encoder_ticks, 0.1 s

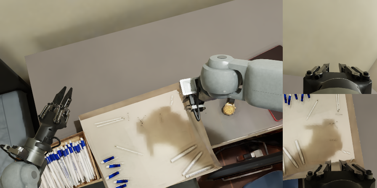R joints 41 22 -101 116 35 -41 -39, 356 -239 157, 4 15 -99, 99 -10 2, 23. L joints 71 -67 -24 -97 -41 12 30, 500 97 224, 76 -65 -4, -54 -68 50, 27. Camera 152 -24 1248, 25 -8 -96, -32 -95 0
2515,2298,901,3369,2446,1579,1607,23,2859,1281,1771,939,1576,2181,2391,27

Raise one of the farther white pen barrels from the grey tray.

2571,2315,819,3420,2433,1575,1633,22,2859,1281,1771,939,1576,2181,2391,26
